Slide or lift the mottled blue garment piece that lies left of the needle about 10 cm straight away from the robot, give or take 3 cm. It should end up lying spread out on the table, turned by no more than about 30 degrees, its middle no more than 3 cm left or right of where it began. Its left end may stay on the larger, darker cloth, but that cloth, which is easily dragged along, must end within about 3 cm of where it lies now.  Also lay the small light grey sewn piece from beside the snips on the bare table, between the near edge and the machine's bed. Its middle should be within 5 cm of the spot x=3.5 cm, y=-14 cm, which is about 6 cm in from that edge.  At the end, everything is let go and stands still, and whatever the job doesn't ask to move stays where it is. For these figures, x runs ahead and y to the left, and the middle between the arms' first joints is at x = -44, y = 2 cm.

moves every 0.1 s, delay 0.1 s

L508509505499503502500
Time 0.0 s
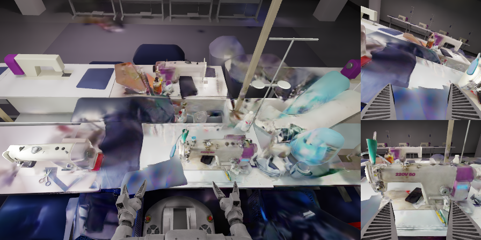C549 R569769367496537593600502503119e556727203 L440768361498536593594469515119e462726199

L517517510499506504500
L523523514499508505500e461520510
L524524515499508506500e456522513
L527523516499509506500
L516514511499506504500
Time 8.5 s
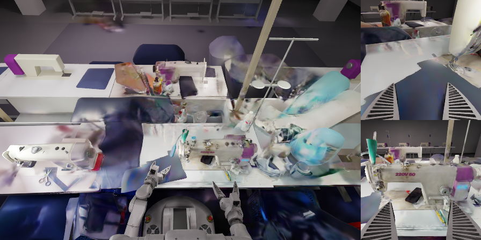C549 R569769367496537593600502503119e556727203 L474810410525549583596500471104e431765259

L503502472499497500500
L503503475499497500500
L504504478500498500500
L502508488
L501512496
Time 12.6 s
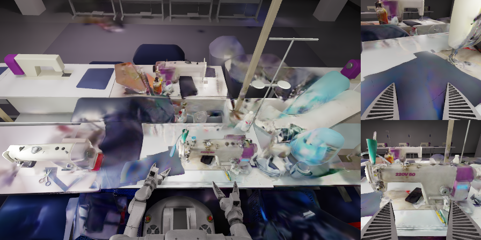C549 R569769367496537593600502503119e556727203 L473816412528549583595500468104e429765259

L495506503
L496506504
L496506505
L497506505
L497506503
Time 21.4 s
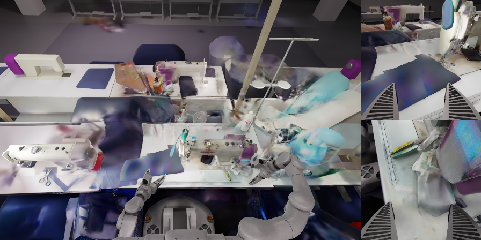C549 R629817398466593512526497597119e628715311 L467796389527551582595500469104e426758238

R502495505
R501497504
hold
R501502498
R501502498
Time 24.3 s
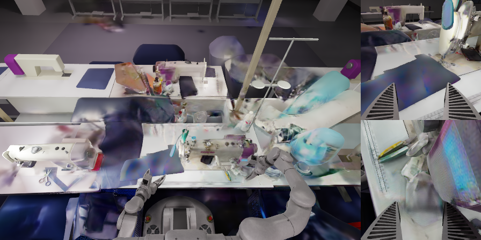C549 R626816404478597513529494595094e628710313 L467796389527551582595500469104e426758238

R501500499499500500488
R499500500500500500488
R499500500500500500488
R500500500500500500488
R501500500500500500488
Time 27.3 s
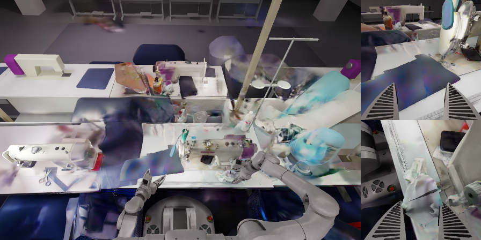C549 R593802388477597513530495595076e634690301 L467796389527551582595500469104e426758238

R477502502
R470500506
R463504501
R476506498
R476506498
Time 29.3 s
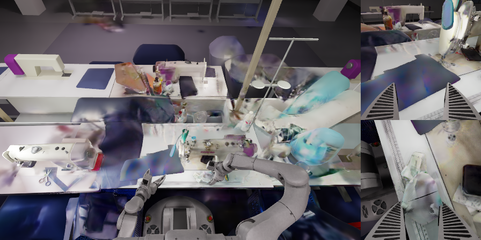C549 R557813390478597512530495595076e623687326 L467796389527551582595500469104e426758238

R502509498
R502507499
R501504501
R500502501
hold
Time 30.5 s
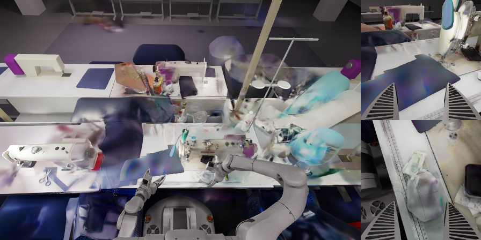C549 R557816390478597512530495595105e623690326 L467796389527551582595500469104e426758238

hold
hold
hold
R502491500
R503482499
R507467498
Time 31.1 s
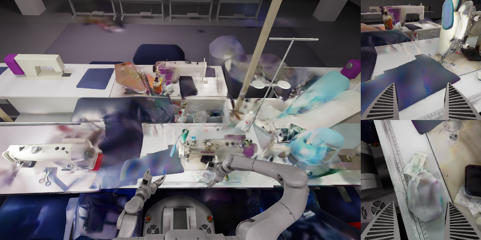C549 R557815389478597512530495595107e623690326 L467796389527551582595500469104e426758238

R510459497
R512457493
R513459487
R510467487
R507474491e508500481
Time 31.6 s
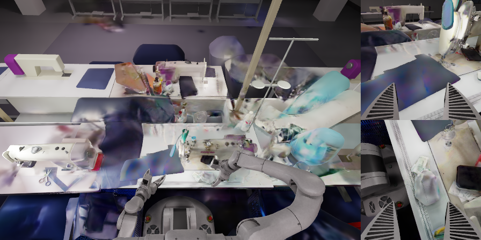C549 R562797384478597512529495595107e628683317 L467796389527551582595500469104e426758238

R505486495e505503490
R502494499
R501498501
R501498501
hold
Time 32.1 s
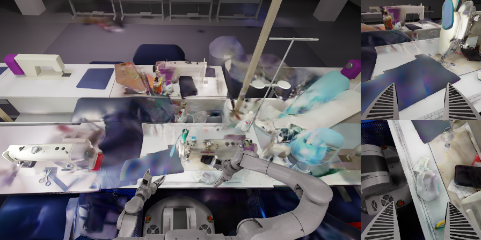C549 R563793382478597512530495595107e631683313 L467796389527551582595500469104e426758238

hold
hold
hold
hold
hold
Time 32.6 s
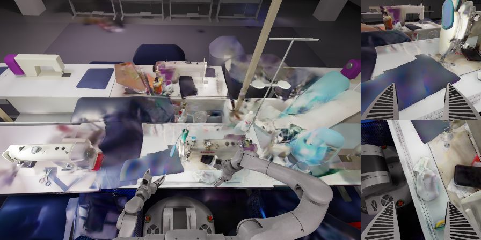C549 R564792382478597512530495595107e631683313 L467796389527551582595500469104e426758238

hold
hold
hold
hold
hold
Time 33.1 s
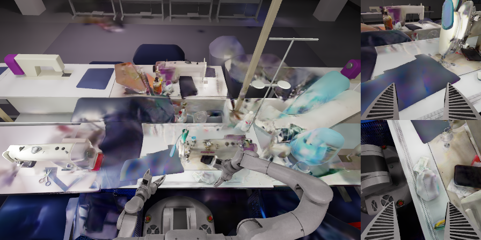C549 R564792382478597512530495595107e631683313 L467796389527551582595500469104e426758238

done
